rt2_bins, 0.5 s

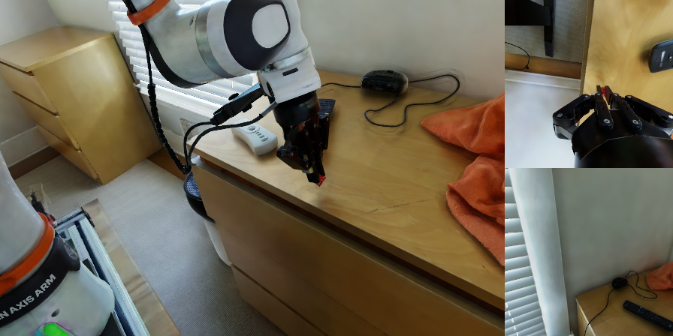R 437 -57 39, 4 -24 -97, 97 26 -3, 14. Camera 121 -394 435, 39 68 -62, 78 -60 -17

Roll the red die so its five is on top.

0 128 131 121 63 111 116 254
